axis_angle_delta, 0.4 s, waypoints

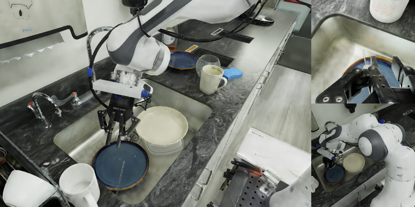R 528 200 53, -26 62 -74, 92 39 1, 29. Camera 205 449 542, 44 -63 -64, -80 -60 5

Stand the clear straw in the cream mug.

position: 1.4 -3.9 -11.1; rotation: -0.46 -0.24 0.86 11.9; gripper: 3.0
